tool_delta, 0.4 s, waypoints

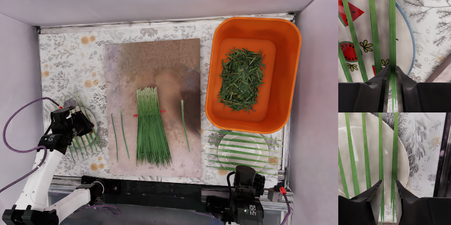R 188 812 -308, 43 90 6, -7 10 -99, 21. L -498 844 -130, -13 96 24, 92 3 38, 7. Camera 872, -15 99 -8, 99 15 0

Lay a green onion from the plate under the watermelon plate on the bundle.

R500500500500500500501 L509501488499504499499
